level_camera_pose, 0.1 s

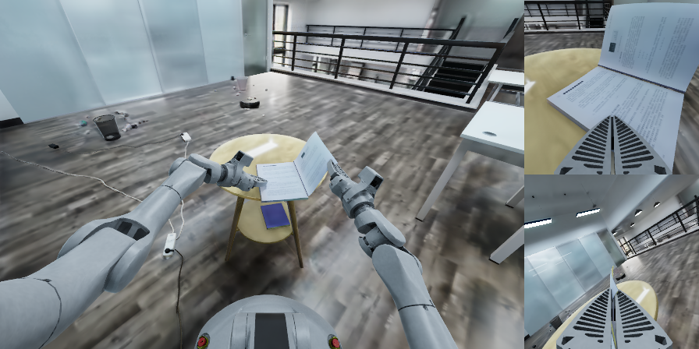R 258 425 655, -10 -1 99, 85 52 9, 3. L 13 556 706, 63 57 53, 64 1 -77, 0. Base. Camera 584, 0 59 81, 100 0 0
R564606414490499599585552509003 L503639427563557553564501423000 B500500500

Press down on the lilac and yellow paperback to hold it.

R567608414489499599581558510001 L503640426563558553564501423000
